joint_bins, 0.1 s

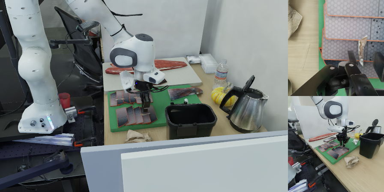R joints 2 1 -15 -146 3 149 -18, 443 -105 76, 0 0 -100, -2 100 0, 30. Camera 285 -944 741, 15 81 -57, 98 -18 0

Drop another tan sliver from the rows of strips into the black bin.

128 130 128 128 130 130 128 87
